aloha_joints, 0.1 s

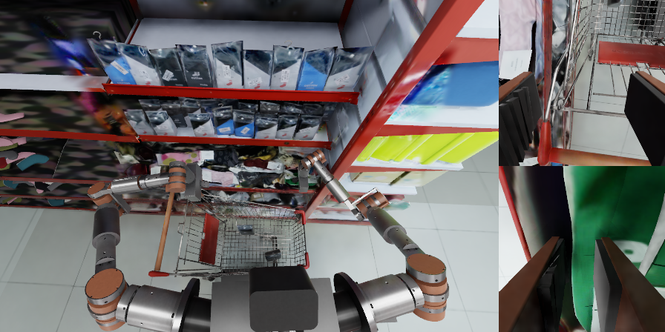R joints -48 76 61 -63 21 96 -55, 552 -270 337, 8 -14 -99, 99 -9 9, 15. L joints -148 -55 159 -118 -62 95 3, 439 265 570, 10 -9 -99, -99 0 -10, 49. Camera 25 55 1538, 48 -2 -88, -4 -100 0
[-2.583, -0.954, 2.772, -2.058, -1.081, 1.666, 0.055, 0.68, -0.831, 1.331, 1.069, -1.098, 0.364, 1.684, -0.966, 0.21]

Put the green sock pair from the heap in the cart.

[-2.583, -0.954, 2.772, -2.058, -1.081, 1.666, 0.055, 0.69, -0.830, 1.331, 1.069, -1.095, 0.364, 1.685, -0.968, 0.00]
